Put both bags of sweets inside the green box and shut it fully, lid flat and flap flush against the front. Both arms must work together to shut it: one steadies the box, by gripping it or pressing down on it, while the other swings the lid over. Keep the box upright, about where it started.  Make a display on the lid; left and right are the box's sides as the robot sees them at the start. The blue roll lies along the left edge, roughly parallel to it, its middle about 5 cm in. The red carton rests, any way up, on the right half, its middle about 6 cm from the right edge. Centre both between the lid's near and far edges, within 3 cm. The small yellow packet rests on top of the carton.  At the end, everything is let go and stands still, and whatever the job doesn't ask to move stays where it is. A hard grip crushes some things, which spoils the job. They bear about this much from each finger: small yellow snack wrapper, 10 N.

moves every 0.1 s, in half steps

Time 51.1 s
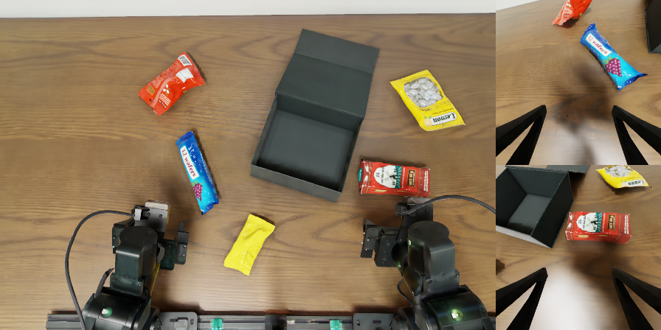C570 R561701301494572570600507501090 L446707301499570571599511490090

R507500512498498499500 L500498513497504501500
R513500524496496498500 L498498526496508500500
R527498558491488496500 L496494563487522503500
R536490585487480494500 L501484594485536504500
R547482617484470492500 L506472632480552504500
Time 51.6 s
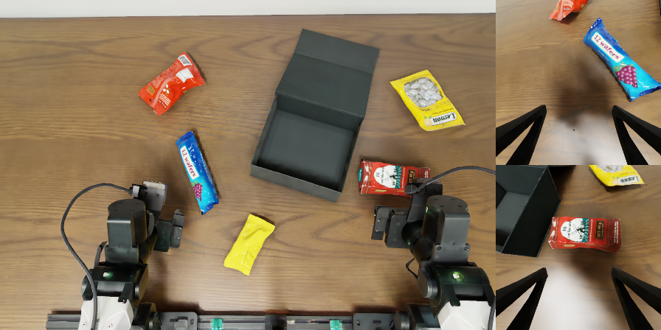C570 R569704311498578562600504498090 L443709311501577563598512484090

R551476637487462491500 L511464655481564502500
R555472650488458492500 L511458673485568499500
R558472653489458490500 L509456676489570499500
R561470657491460491500 L506456677491570500500
R566476655489462490500 L502460677491568500500
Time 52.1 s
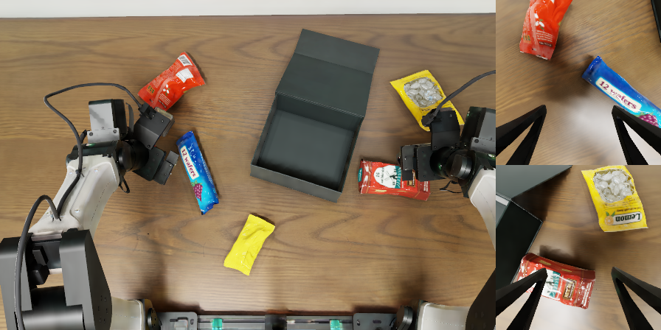C570 R582703340490589545599502517090 L443706342521590538585503448090

R571478655492466489500 L498462682493564501500
R573478656494468490500 L494464684496560500500
R565480639499476493500 L491468672503548499500
R559482625503482495500 L490472660507536499500
R541486585504488497500 L491478618510522498500
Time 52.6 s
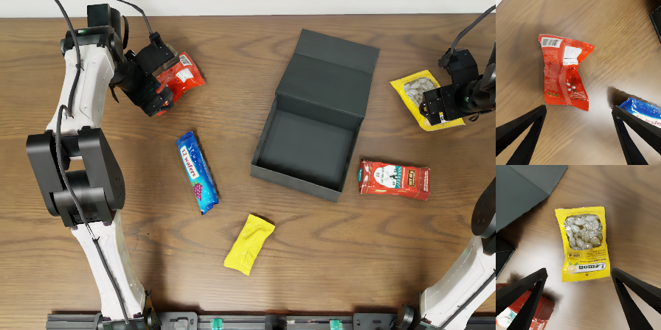C570 R596701367489593536595499531090 L441701375529594520566496425090

R528490561505492498500 L493484590513514497500
R514494531504496500500 L497488547509508495500
R506496519 L499492529507506495500
R504498511 L500496513504504496500
R504498511 L500500513504502496500
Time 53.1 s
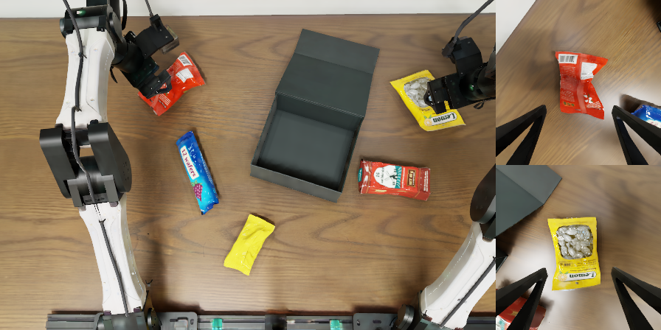C570 R598700372489592537594498533090 L441700382529593522563499422090

R504498511 L499502511503502495500
R504498511 L499502511503502495500
R504500506 L498502508
L498500504
hold
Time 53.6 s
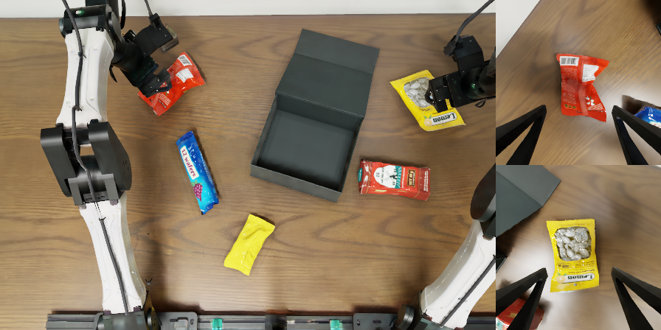C570 R598700373488592538594498533090 L441700383531592522562498422090

hold
hold
hold
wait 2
R496506503500498500500 L503506504
R494510508499496502500 L505512507
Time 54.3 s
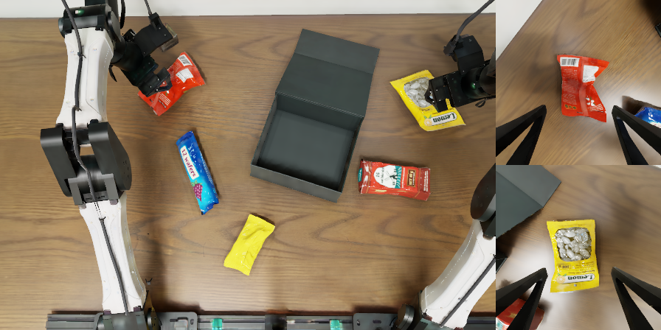C570 R598700373488592538594498534090 L441700384532592523562498422090

R489526517499494502500 L515526514500496500500
R484538523499490502500 L524536523
R480552526499490502500 L532550525
R480558528502490501500 L536564522497494501500
R477556524503492499500 L539566517
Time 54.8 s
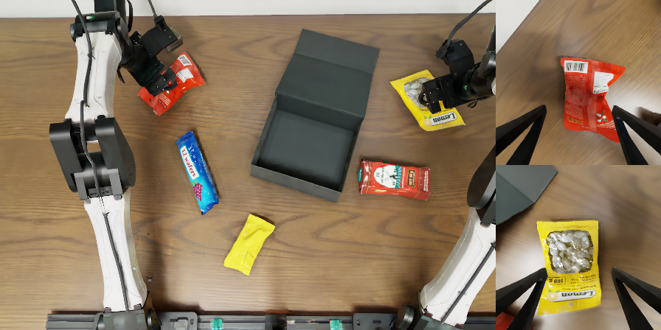C570 R598710378486592537593500537090 L443708389532591526564500423090

R477556520502494501500 L533566505
R478552509 L525570494490498502500
R480552499 L519570489490498502500
R481538493 L517556488490498502494
R482526491 L518538486492498503494
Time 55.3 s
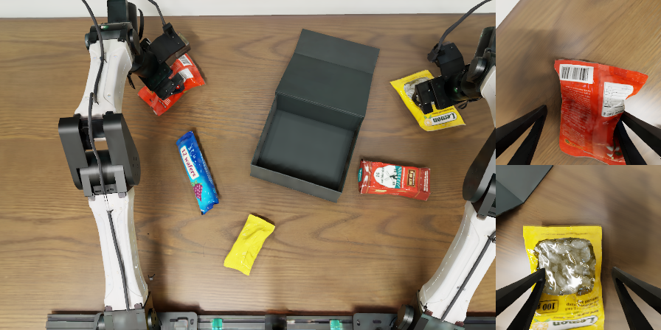C570 R597716381485591538592499538090 L445716391532591526564500423087

R482518491496498500494 L517524488494498504487
R482516491497498501494 L517518488494500504487
R482516491497498501487 L515516487494500504487
R483516489496498500487 L514514489494500504487
R486510493496498500487 L514514489494500504487
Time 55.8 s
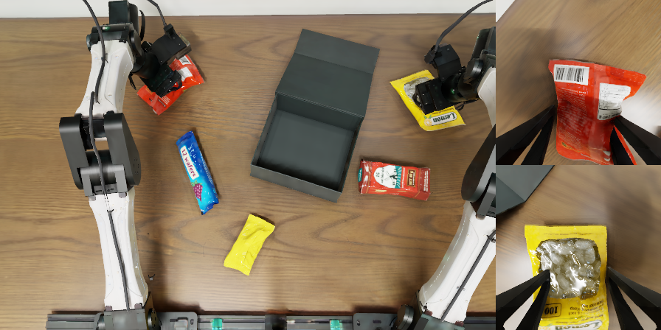C570 R596717381485591538592499539072 L445717391532591526564499423062

R492508494497500501487 L514514489494500504487
R495508493497500501487 L511514492494498504487
R497508492497500501487 L506514492495498502487
R499506493496500500487 L499512493497498501487
R501506494496502498487 L496510494497498501487
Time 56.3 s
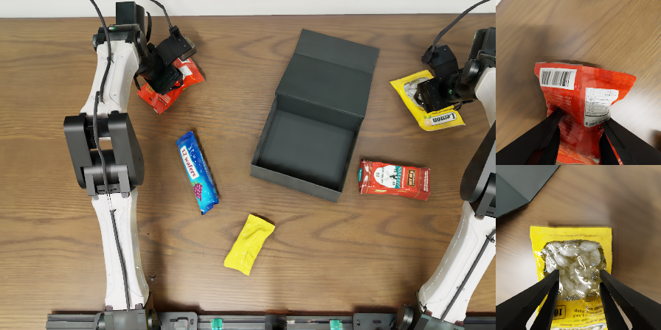C570 R594717381483591538592500540048 L448718390532592524564498423038

R504504496496502498487 L495506497499500502487
R507504495498502499487 L495504497499500502487
R509504495498502499487 L495504497499500502487
R509504495498502499487 L495504497499500502487
R506502496499502497487 L497496496499500502494
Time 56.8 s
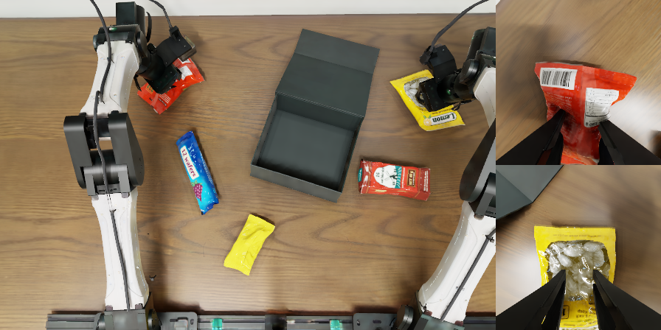C570 R593718380483591537591501541034 L448718390532592524565498424031

R505504498499502497487 L497488496499500502494
R505496498499502497494 L503462495499500502494
R505488498499502497494 L505436494500500500504
R500464496499502497494 L512402493
R497440496501502498504 L523368503509500500500
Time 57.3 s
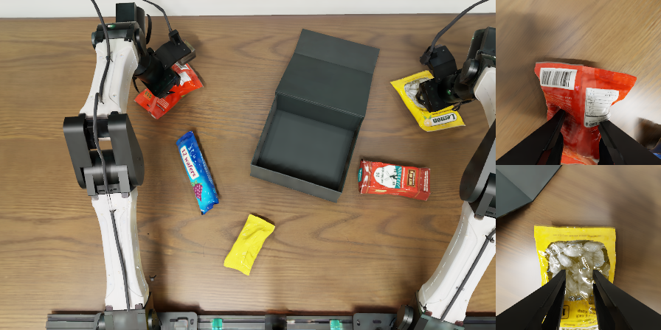C570 R593718379483592535592501540034 L447717384530594515565491425031

R489406495 L532350516519500498500
R482370505510500498500 L537342529528502498500
R480350517519500498500 L531366524524502496500
R478334536529498496500 L521382526524500496500
R481348544533498496500 L513400529527500495500
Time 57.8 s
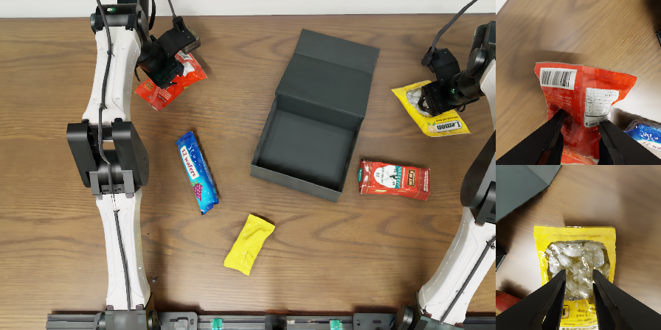C570 R591709372484595525592505538034 L451705384529595515565493424031

R486370542530498497500 L511418523522500495500
R490398538525498499500 L511422519521500495500
R492414534525498499500 L511422519521500495500
R493418537525498499500 L512422517519500494500
R491420536525498499500 L510428516518500495500
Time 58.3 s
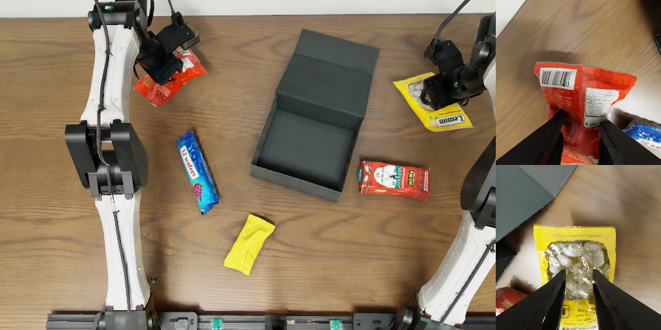C570 R591705372485595527592504538034 L451701385529594519565495424031

R492420534525498499500 L511442514515502496500
R492420534525496499500 L511464510509502495500
R493424532522496500500 L509484504504502496500
R494440526518496500500 L507500499
R494470513510498503500 L504506497
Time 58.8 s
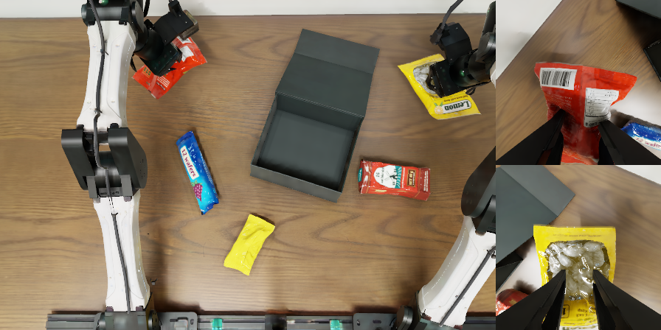C570 R590694376486592537592498539034 L452695387531592525565499424031

R492498503 L501508498
R496510500 L499508497
R496512498 L499508497
R499512497 L499508497
R499512497 L499508497
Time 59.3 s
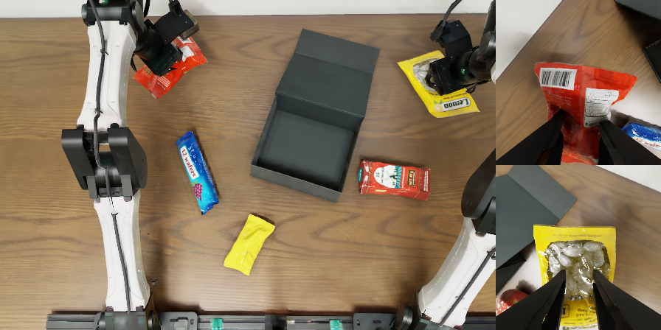C570 R590693377485591538592499539034 L452695387531592525565499424031

R501512498 L499508497
R499512497 L499508497
R501512498 L499506497
R501512498
R499512497
R499512497
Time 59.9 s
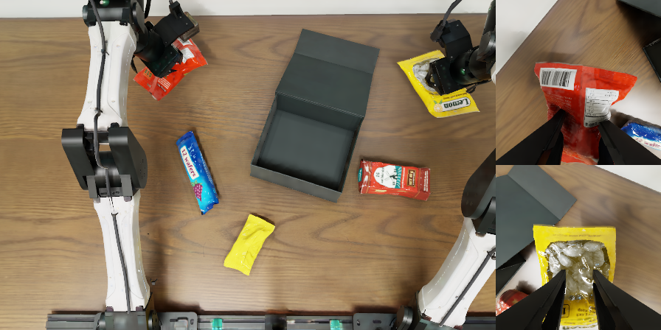C570 R590693377485591538592499539034 L452696386531592524565498424031

R499510497
R488510492500506500500 L504498497502496501500
R476508486502510501500 L508496493503494499500
R440496464508526502500 L520490481504486496500
R417464452518540500500 L531480473510478494500
R390434439528556498500 L542474460512468490500
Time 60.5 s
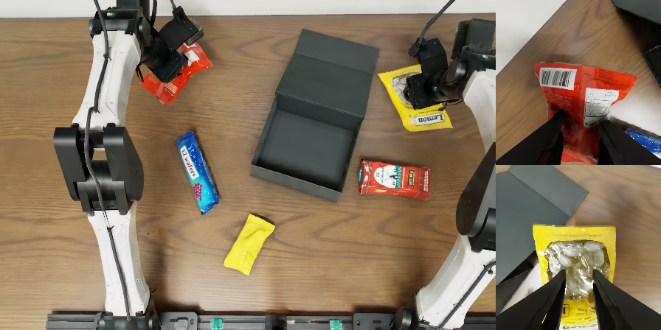C570 R577699372487589543595499530034 L456696385532589532569501427031

R379430434531570500500 L547474454510462489500
R381446426528580503500 L546480451508458488500
R392462425525586503500 L541488453506454487500
R415468433524586501500 L535494455506452487500
R430466443527584500500 L534494459506450487500
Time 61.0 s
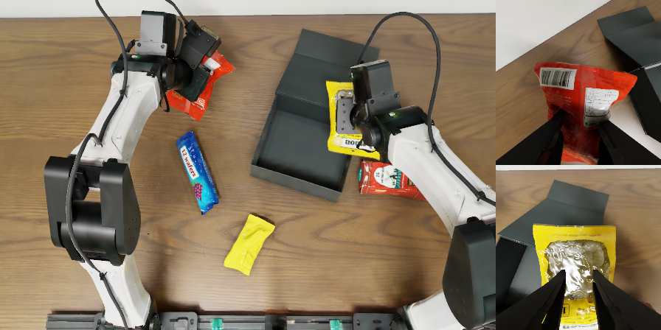C570 R544693357503582557600498497034 L469691375532581549582502443031

R451464458528570498500 L533494460507450490500
R467470464524556496500 L533492460507450490500
R492484476520542496500 L527492462506456492500
R503500486516530495500 L523492467504460496500
R516524495512522493500 L511494478503468499500
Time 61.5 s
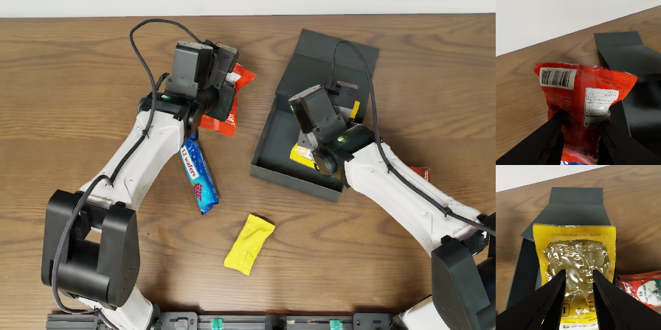C570 R532693350515577561597502475034 L480688366528576559592497460031

R520540501509516491500 L504498487502474501500
R522552495504512491500 L492500498501480503500
R522554486501510489500 L487502505500486504500
R519544480501508489500 L486502506502488505500
R516534477503508490500 L486502506502490505500
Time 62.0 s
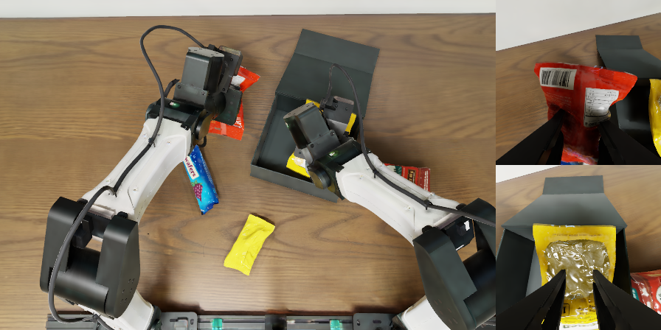C570 R532703347516577562596502472034 L482687364525576561594496466031

R517534479497508492500 L486504506502492505500
R518536482495508493500 L486502506502492505500
R518544491487508496500 L488502505500494504500
R516552495478506500500 L491502505
R513552500474504503500 L496502503
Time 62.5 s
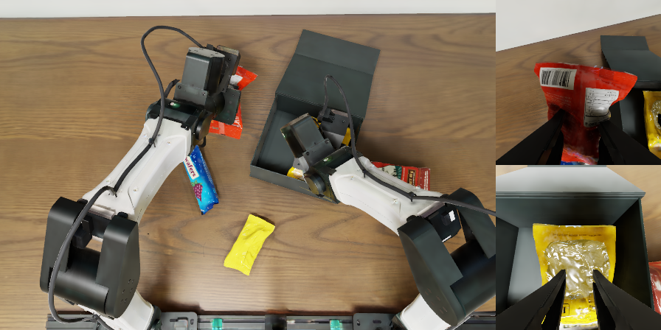C570 R533712343517583553596499471034 L480687364521576562595498469031

R509542509477504506500
R505528512483502507500
R504518511488502505500
R505510509493502501524
R505510507496502500524
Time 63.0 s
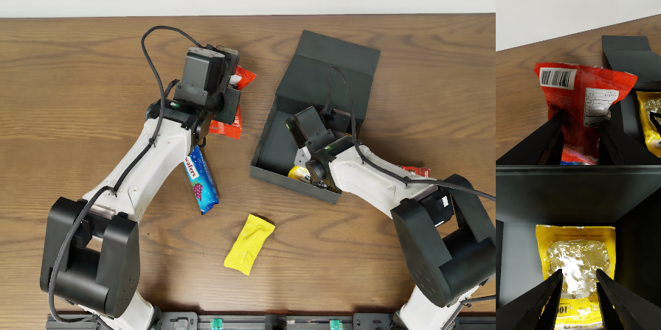C570 R533716344514588545595500470050 L480687364521576562595499470031

R508510506496502498514
R513508504
R512498504
R513490502
R512460499
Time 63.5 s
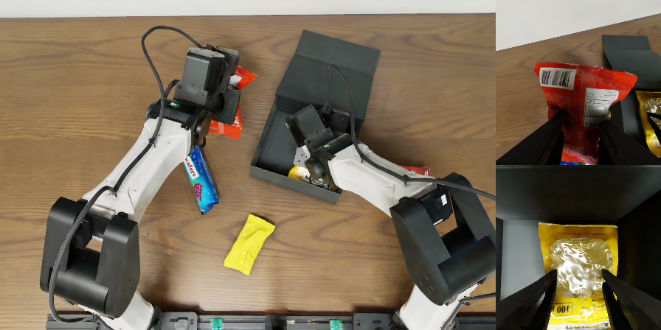C570 R533716343514589543596499470057 L480687364521576562595499470031

R509432495
R512396499504502504500
R509360509513502515500
R532360516516500535500 L519498498
R556380518516496550500 L537496494
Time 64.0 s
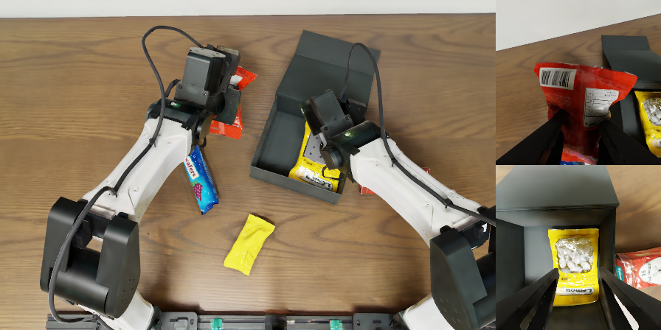C570 R537699342507591542594508468057 L481687364521576562595499469031

R582418520509490567494 L576494482
R588454516504480578494 L604492473
R577482525501472588492 L627496469
R557488535505466594494 L634502468502492501500
R532506553509464600500 L613512475502490501500
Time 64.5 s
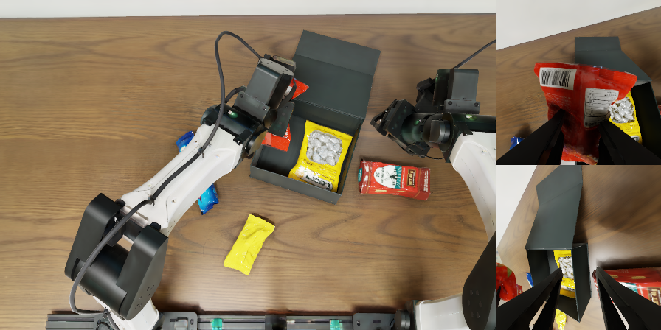C570 R561695349463582543577554465046 L508686357525576560593498464031

R519508574514466603500 L590520480502488501500
R507520581519468601500 L548518493501486503500
R503526584523474598500 L520514501503486504500
R498534577522478582500 L501506507504488502500
R498538568518484567500 L496502509504492502500
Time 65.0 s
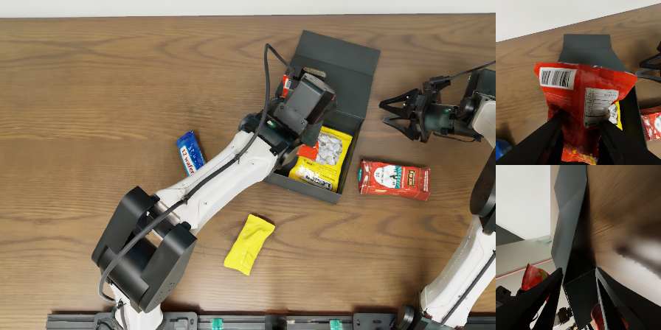C570 R566710366419545538536589472046 L518689354523576561594498467031

R499522553519490543500 L496500509504494502500
R503510539516494526500 L496502507
R504492524511496514500 L497502505
R505486516509498509500 L497502505
R504488506506498505500 L500502504
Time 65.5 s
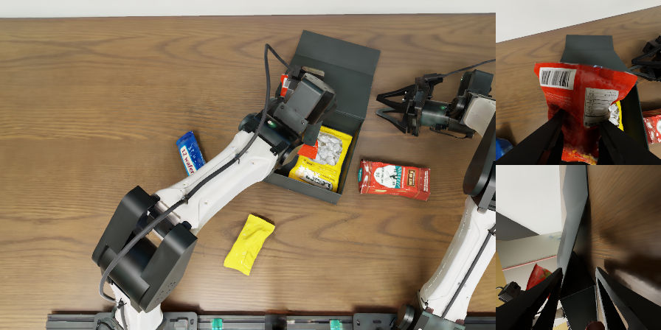C570 R565714372413531538524595479046 L517689354521576562595499469031

R503494504
R504496504
R504496504
R504498502
R504500500
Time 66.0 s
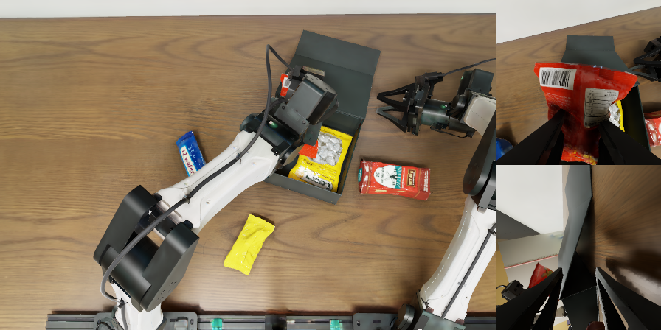C570 R565713372412529537523595480046 L518689355520576562595500470031

R504500500
hold
hold
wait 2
L501502498
L502502496
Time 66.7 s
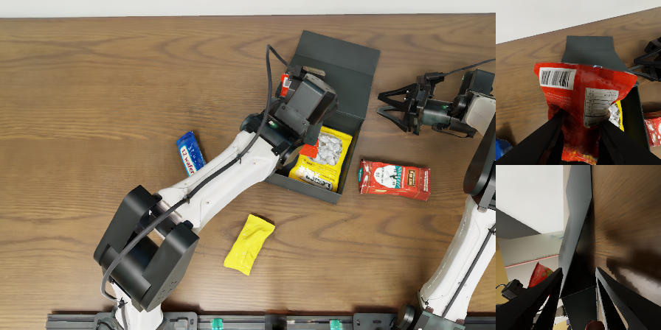C570 R566713372412529538523595481046 L518689355520575562595499470031

L502514492500502500500
L503526490
L497552487497502501500
L487580480493502505500
L480594472489502508500
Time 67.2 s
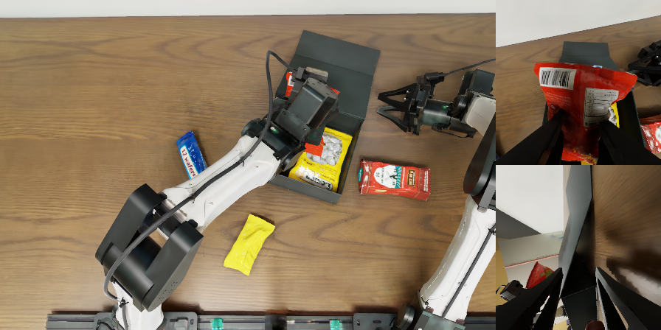C570 R566713372412529538523595481046 L520691356524571566595497468031

L476594468489502508500
L474580463489502508500
L474570458489502508500
L477566460485502508500
L477562464482500509500
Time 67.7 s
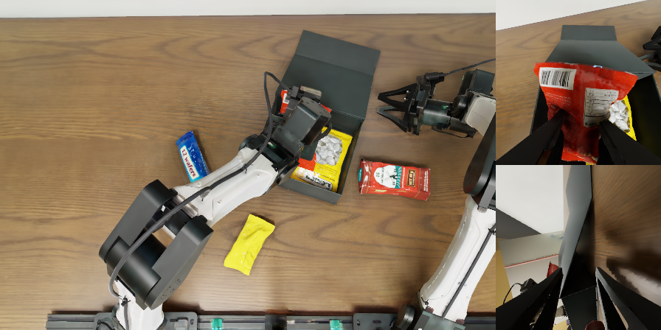C570 R566713372412529538523595481046 L518701352523574563595498468031

L482564473474500512500
L483574476466502515500
L493566488466502510500
L501542498471502504500
L497532501477500502514
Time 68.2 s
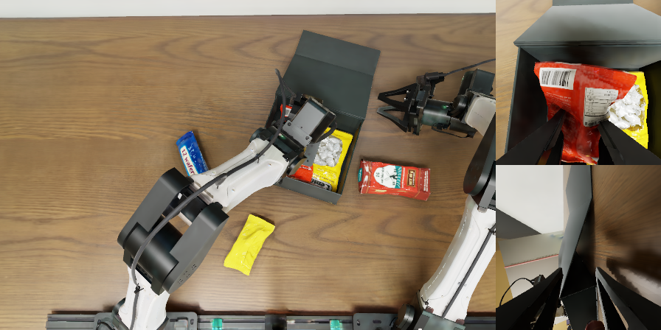C570 R566713372412529538523595481046 L518710349516586549594501467033

L491532500481498502510
L487526498487498500528
L486518497489498499523
L484518497491498500512
L482516496491498500500
